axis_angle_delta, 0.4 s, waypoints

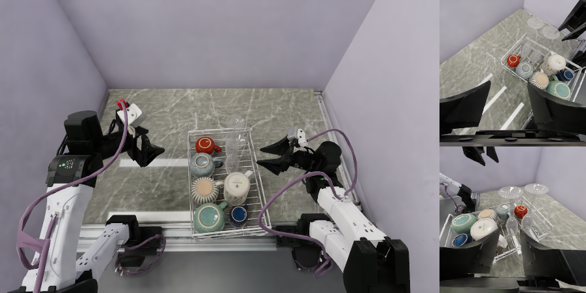R 223 -144 225, 32 95 -1, 95 -32 -2, 47. L 234 200 306, 62 -69 -38, -74 -67 1, 87. Camera -119 10 854, 51 -2 -86, -1 -100 1

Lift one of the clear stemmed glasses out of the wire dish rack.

right position: 2.2 6.5 -1.6; rotation: 0.14 -0.97 -0.21 0.7; gripper: 4.6
